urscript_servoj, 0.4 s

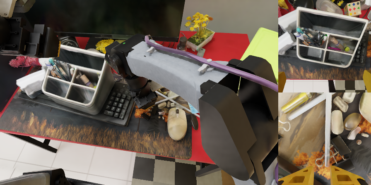R joints 49 129 109 -71 10 105, 306 54 50, 10 -14 -99, -84 -55 -1, 15. L joints 14 78 97 -84 5 11, 273 300 296, 45 2 -89, 3 -100 -1, 93. Camera 42 4 542, 51 14 -85, 16 -99 -7
servoj([0.8474, 2.2596, 1.9013, -1.2462, 0.1681, 1.8410]) # right
rq_move(213) # right
servoj([0.2379, 1.3530, 1.6973, -1.4574, 0.0874, 0.1891]) # left
rq_move(0) # left

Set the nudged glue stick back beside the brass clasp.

servoj([0.7447, 2.1466, 1.8277, -1.2357, 0.1644, 1.3981]) # right
rq_move(165) # right
